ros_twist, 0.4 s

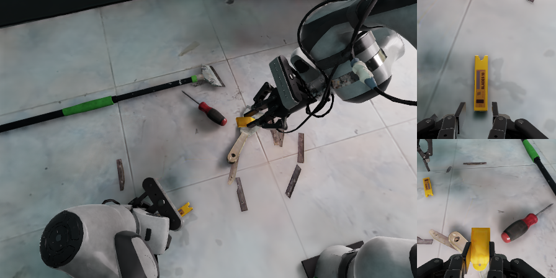R 432 -200 112, 7 72 -70, 100 -9 0, 27. L 248 97 48, 9 -24 -97, -94 -34 0, 39. Camera 148 -5 755, 38 -10 -92, -28 -96 -1

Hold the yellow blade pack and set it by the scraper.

right_twist: {linear: {x: 0.001, y: 0.000, z: 0.000}, angular: {x: 0.00, y: 0.00, z: 0.00}}
right_gripper: {position: 0.000}
left_twist: {linear: {x: 0.001, y: 0.000, z: 0.001}, angular: {x: 0.00, y: 0.00, z: 0.00}}
left_gripper: {position: 0.039}
